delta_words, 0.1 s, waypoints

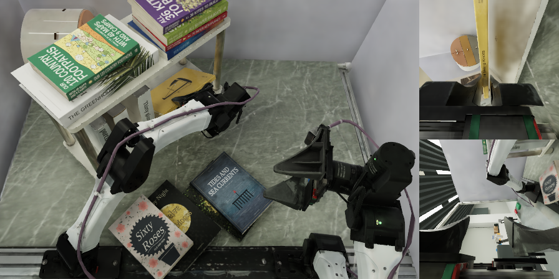R 144 566 258, -97 0 22, -2 100 -9, 86. L -61 809 614, -47 44 77, 30 90 -33, 13. Camera 957, 3 86 52, 100 -4 0

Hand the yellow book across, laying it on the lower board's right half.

R up 1 away 1 tipaway 0 open 1 L left 18 down 6 away 24 cw 2 tipright 4 close 13
